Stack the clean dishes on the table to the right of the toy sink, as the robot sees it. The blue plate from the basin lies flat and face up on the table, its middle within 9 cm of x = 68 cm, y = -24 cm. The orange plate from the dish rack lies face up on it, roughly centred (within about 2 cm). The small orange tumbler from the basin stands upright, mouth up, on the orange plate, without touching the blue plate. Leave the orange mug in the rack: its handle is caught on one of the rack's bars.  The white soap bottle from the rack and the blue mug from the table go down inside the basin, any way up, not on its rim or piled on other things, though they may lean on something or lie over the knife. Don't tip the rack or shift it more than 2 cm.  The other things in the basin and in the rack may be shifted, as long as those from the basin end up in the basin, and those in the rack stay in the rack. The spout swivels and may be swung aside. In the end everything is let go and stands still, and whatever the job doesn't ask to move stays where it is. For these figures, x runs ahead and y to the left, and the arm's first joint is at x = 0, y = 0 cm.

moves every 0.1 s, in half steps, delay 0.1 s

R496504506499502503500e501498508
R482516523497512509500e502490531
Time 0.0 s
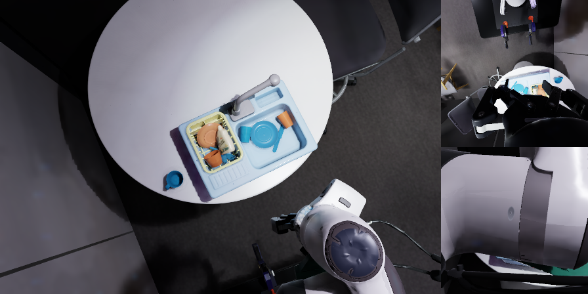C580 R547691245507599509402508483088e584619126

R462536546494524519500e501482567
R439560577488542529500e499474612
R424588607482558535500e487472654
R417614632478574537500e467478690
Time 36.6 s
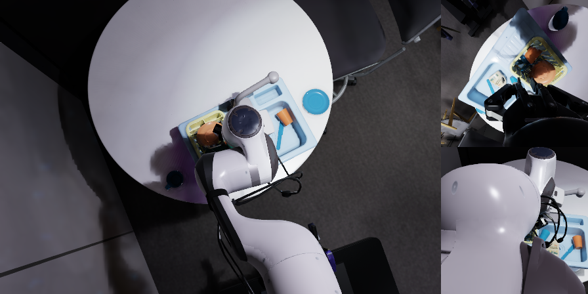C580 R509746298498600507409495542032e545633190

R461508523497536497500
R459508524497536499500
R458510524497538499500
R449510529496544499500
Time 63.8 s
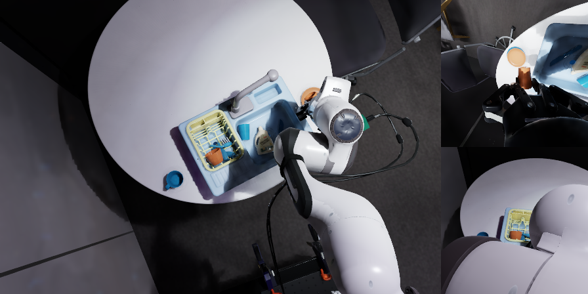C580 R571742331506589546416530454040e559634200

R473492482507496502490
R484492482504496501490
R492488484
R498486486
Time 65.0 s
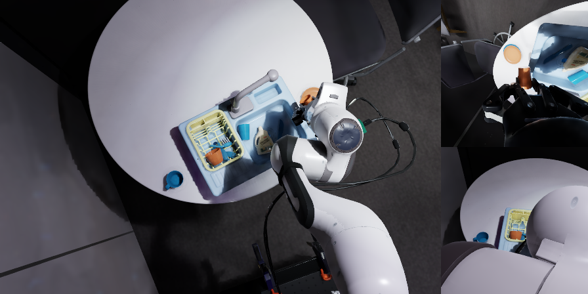C580 R567740328503588548418529452040e561631196

R504504505
R502504506
R502504506
R500502506
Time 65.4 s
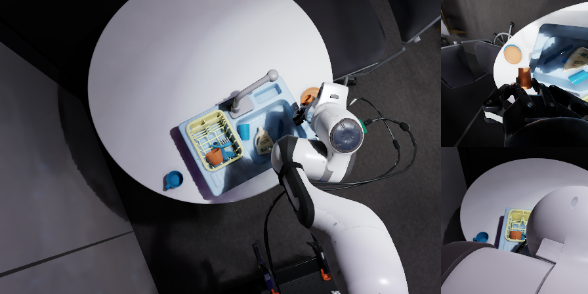C580 R567740328503588548417529452040e561631196

R500500506
R500498506
R500498506
R504500505e499502503
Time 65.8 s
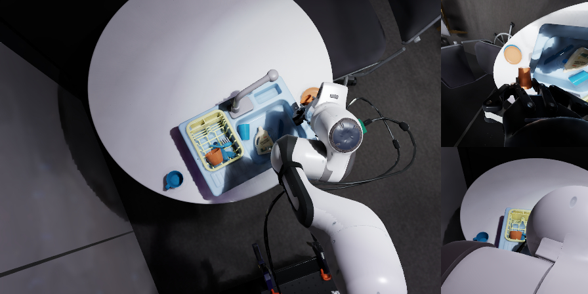C580 R567741328503588548418530452040e560632197

R511508503498500501490e500504506
R524516503494500502490e504508513
R537528503489498504490e507512521
R547538501484496508490e512518530
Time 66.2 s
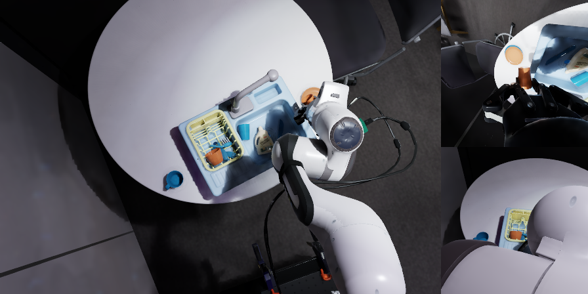C580 R569742329504588548418530452040e560632198

R554544503480492511490e516524537
R552548506478490518490e522528541
R547552508480486521490e526532546
R536552513484482528490e531536551
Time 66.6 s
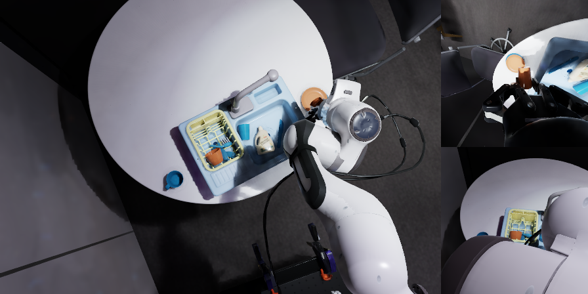C580 R578748328500592539418522447040e562635202

R525550517488478533490e536540553
R513544525493474538490e541544554
R504536532500472540490e545546553
R497524541508470544490e548546551
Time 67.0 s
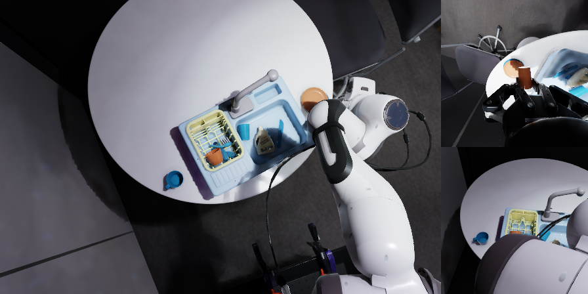C580 R584755329483593532421507439040e566641209

R490514547516470543490e551546546
R488502554523470543490e554546543
R489490556528472541490e553544539
R489480556531474538490e551542534
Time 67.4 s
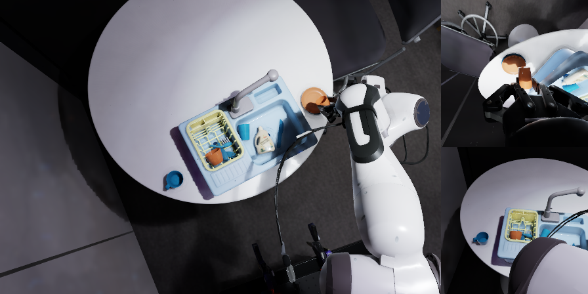C580 R585759334464587533429498429040e571646215

R491474556532478534490e547538529
R491472549529482530490e544532524
R491472543525486525490e537526517
R492476532519490519490e530520513
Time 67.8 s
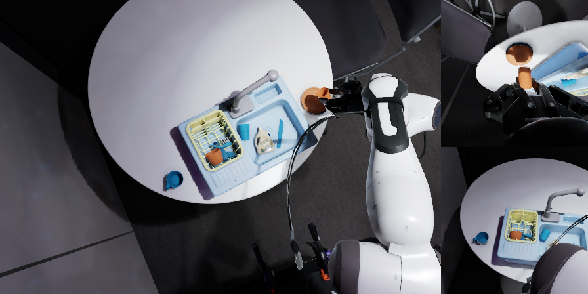C580 R585757341446574540439498421040e577651219

R490482522513492515490e521512508
R490484514510494511490
R489486510508496510490
R490486508505498509490
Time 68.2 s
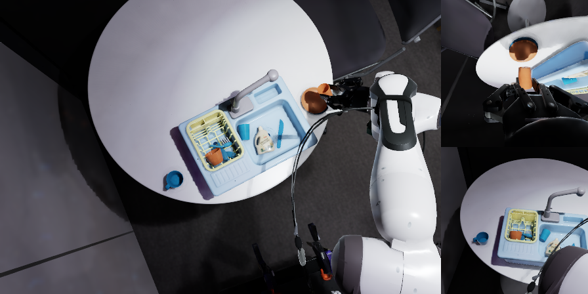C580 R585756343442570542441500419040e579653220

R491486505505498509490
R495488504504500507490
R498492501
R499496498
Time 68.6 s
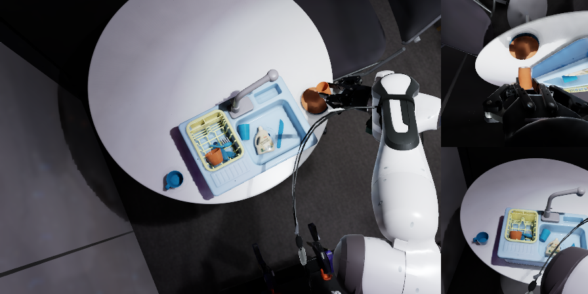C580 R584754344440568543442500419040e580654220

R497496499
R497498499
R497498499
hold
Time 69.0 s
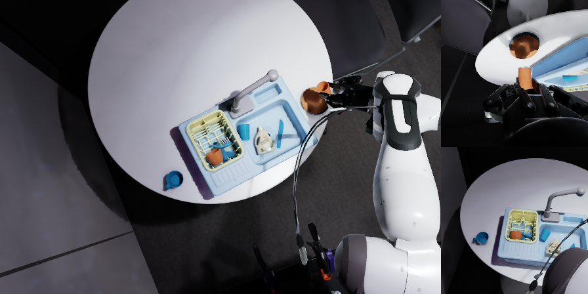C580 R584754344439567543442500419040e581654220

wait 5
R499510498506500513490
R501524497513502527490
R504538494519502538490
R512552492521502544490
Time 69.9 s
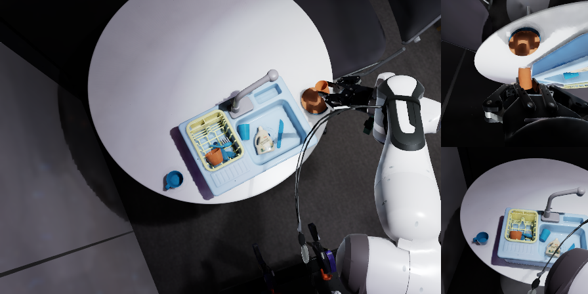C580 R583754345435560546441499419040e583655221

R513558494523502545490
R510556499523502545490
R505554503523502545490
R504552507523502545490
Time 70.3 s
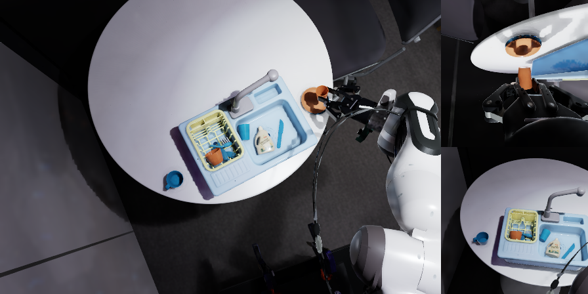C580 R584760343424538553440494420040e592662224

R503552510525502544490
R506552511524500542490
R506544511519500532490
R506540511511500520490
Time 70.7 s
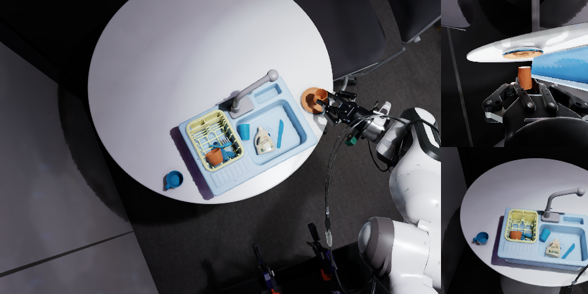C580 R584765343420516558441491420040e600672226

R502534512505498509490
R497528509
R494528508
R496532506
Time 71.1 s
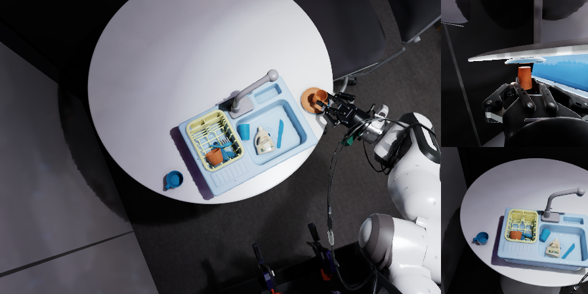C580 R585769343419507559441490420040e603680227

R496536501
R498536501
R498530501
R498524501
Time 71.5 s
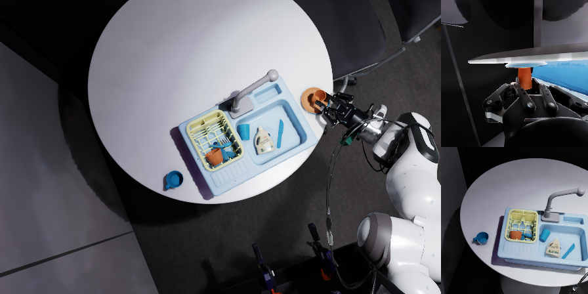C580 R585771344419507558441490420040e603682228

R498520501
R498518501
R499516498
R499512498
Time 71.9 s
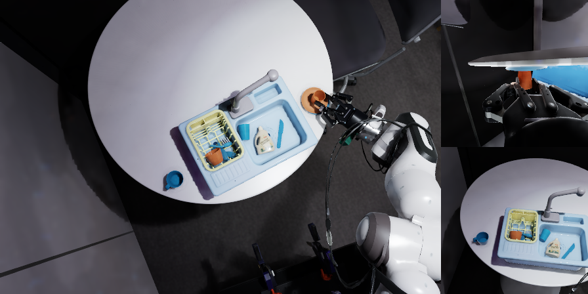C580 R585773344419507558441490420040e603683228

R500506500
R502506499
R502504499
R501504497
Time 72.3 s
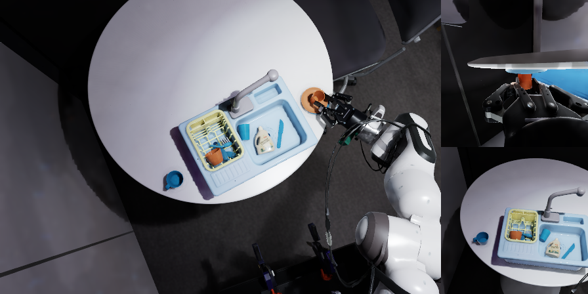C580 R585774344419506558442490419040e604685228

R501504497
R499504498
R499504498
R499504498
R499504498
R499504498
R499504498497500499524
R499504498497500499524
R517496486497500499524
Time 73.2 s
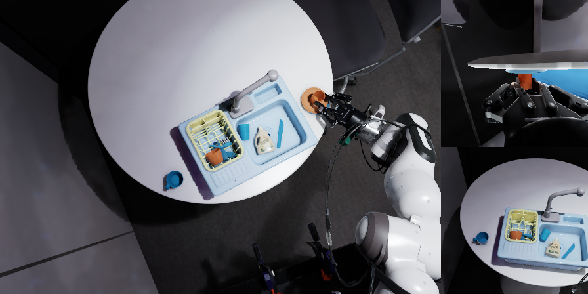C580 R585774344419506558442490419040e604685228

R530484475500500500516
R539468470498498494523
R541454465497496490515
R527436468491492480514
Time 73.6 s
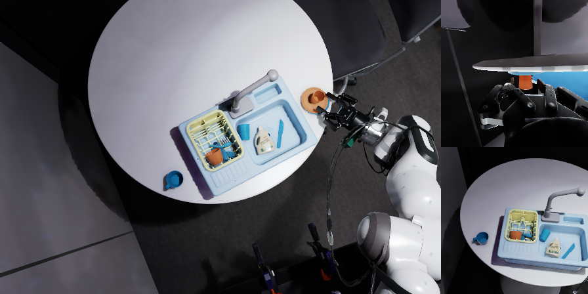C580 R589776342420509559441489420069e605684228

R514422472486490471500
R501416479481490460500
R491416484476490453500
R484424484477492455500
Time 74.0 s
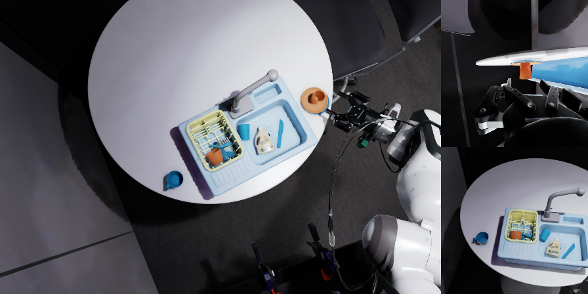C580 R594770341419520555442492419079e604676226

R483434480481494460500
R486446477482494466500
R491454473484494470500
R490450470480496464500
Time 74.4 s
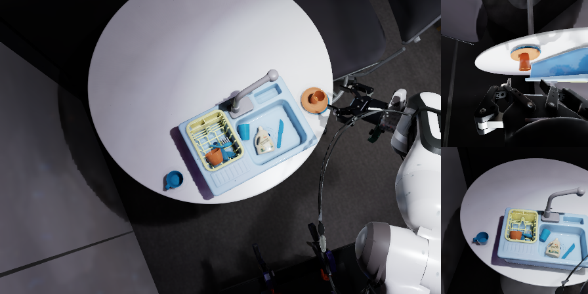C580 R592761341424542549445496417079e595663224

R486442469476498459500
R472438461474502460500
R458436455476506464500
R446448444477512474500
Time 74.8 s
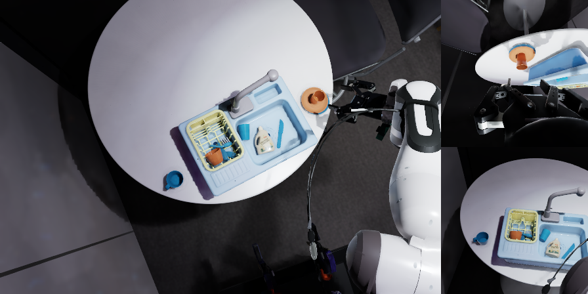C580 R591755339434563541445497416079e586654220

R440460433479518482500
R435472423479522488500
R431480413481526494500
R426480409482528495500
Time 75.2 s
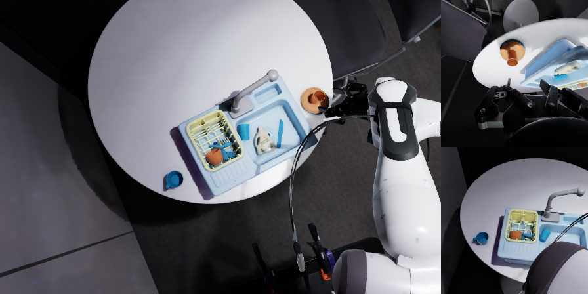C580 R583751335444573539439495421079e577645215

R443478422487522498500
R443476422487522498500
R441474423487524498500
R433476417485528499500
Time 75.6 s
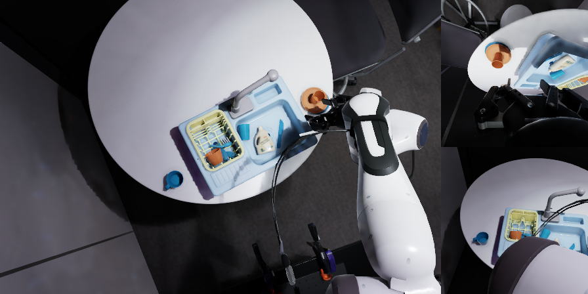C580 R572751326452578540428490432079e570637206

R443476430489520497500
R440476427487520498500
R440476425487522498500
R434476421485526499500
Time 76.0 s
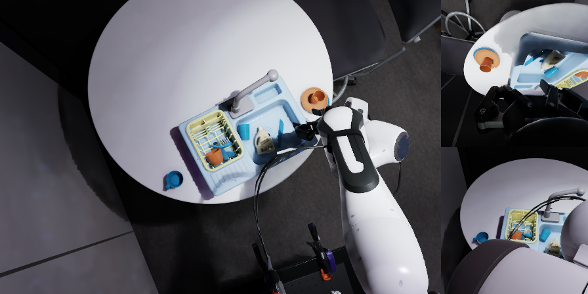C580 R563750318458582540420487442079e566632199

R446478431489520499500
R442478431487522500500
R441478429487524498500
R433478423485526499500
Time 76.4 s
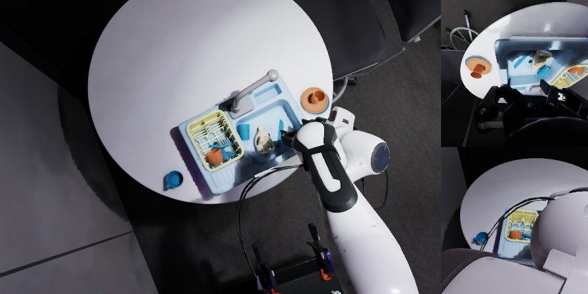C580 R554750310464585539413485453079e563628192

R445478436489520499500
R442480433489522499500
R444480432487524500500
R436482426485528499500
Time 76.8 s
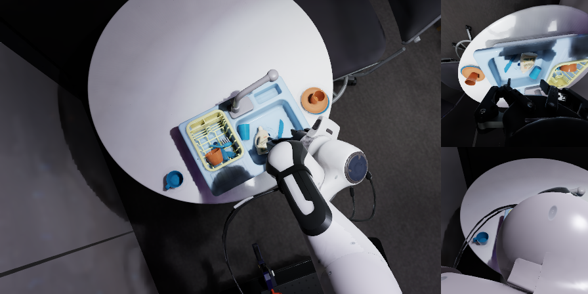C580 R545749304470588538408484464079e561626187

R450482438489520499500
R445484440489522499500
R443486441487524500500
R436486439485528501500
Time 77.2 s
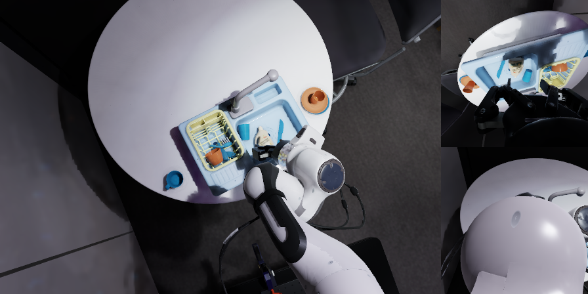C580 R535748296477591535404484478079e559624182

R424488441484530501500
R418490443483532499500
R419492446483532499500
R417498452480532498500
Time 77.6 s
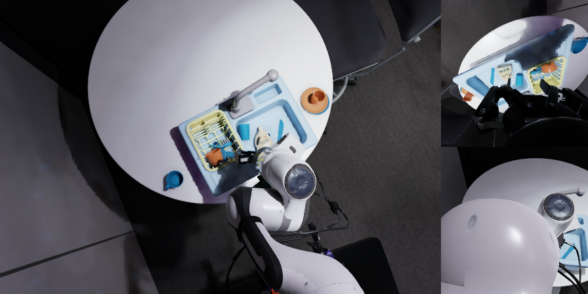C580 R523747289483593532401484494079e557623178

R417500458479534499500
R420500469478534497500
R420502480477534495500
R419506484479534492500
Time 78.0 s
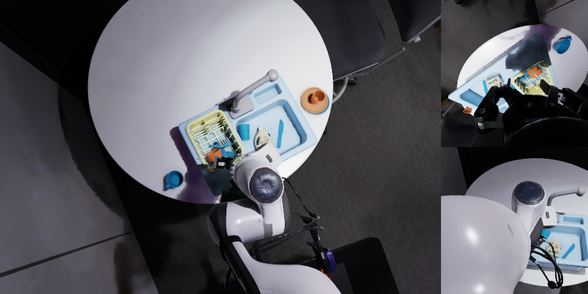C580 R509747282487596525402483512079e552623175

R422506488480532492500
R420508488480532492500
R418508487480534490500
R420506488480532492500
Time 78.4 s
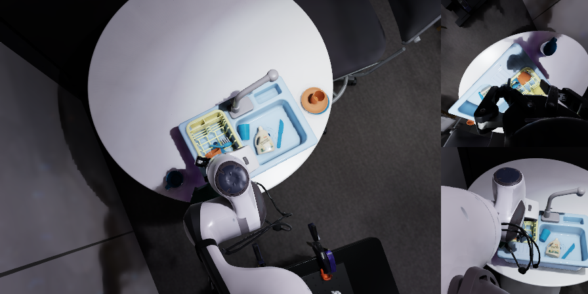C580 R496748279492598518405486529079e544627175

R416506488479534492500
R412506487479534492500
R411506485477534495500
R406514482480530496500
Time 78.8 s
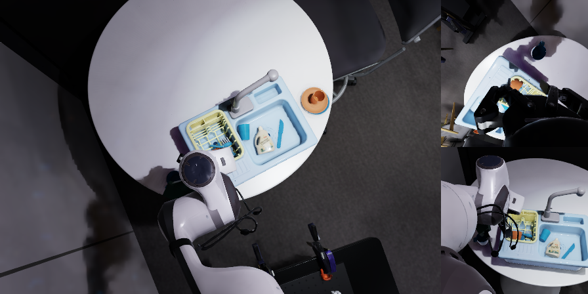C580 R484749277497599510411493545079e536632175

R409518479482526495500
R416522481484522497500
R438516485489514497500
R449516487491510499500
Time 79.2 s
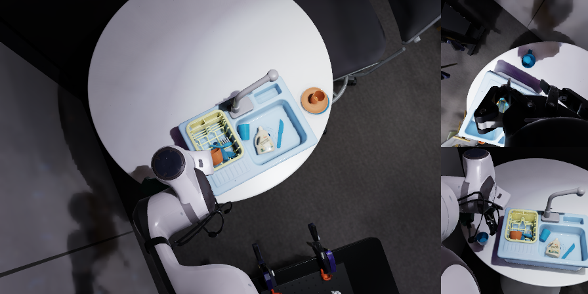C580 R471751274499600504417497556079e528638176

R460516486491506499500
R463514483492504501500
R467512483492504501500
R471508482492504501500
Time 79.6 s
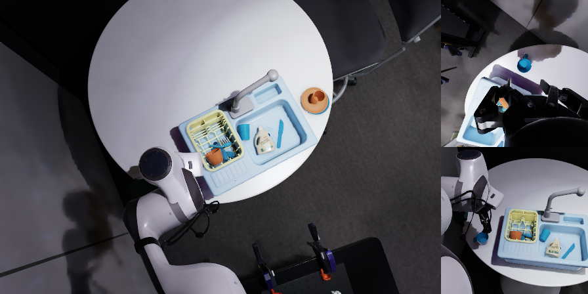C580 R466754273500600504419498558079e524642177

R474506483492502501500
R475506483492502501500
R475506483492502501500
R475506483492502501500
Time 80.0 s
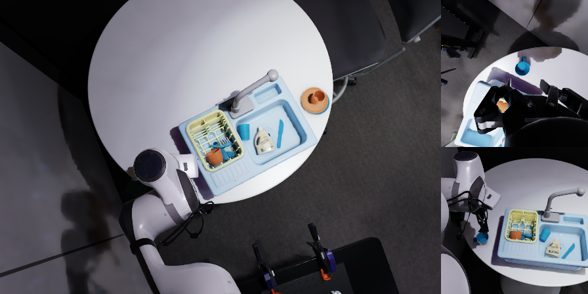C580 R463756272501600503419499558079e522644177

R480502485494502500500
R486500488494502500500
R490496489494502502500
R492496488492502502500
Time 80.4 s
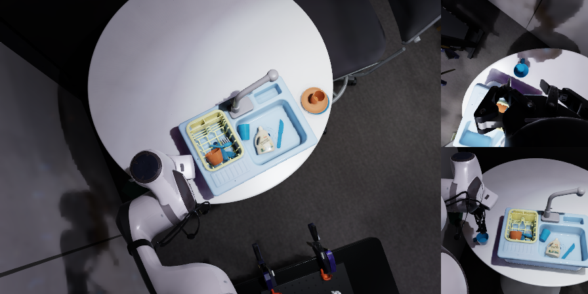C580 R461757272501600503419499558079e521645177

R494494487492502502500
R494494487492502502500
R494494489494502500500
R498496494
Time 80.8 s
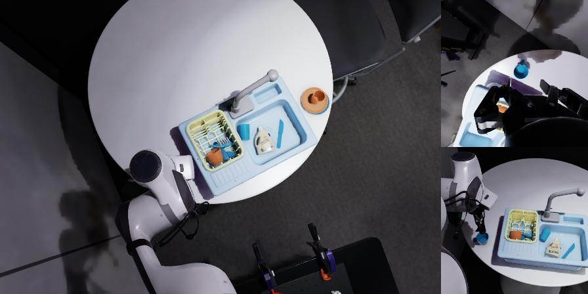C580 R460757271500600502419499559079e521645177

hold
hold
hold
hold
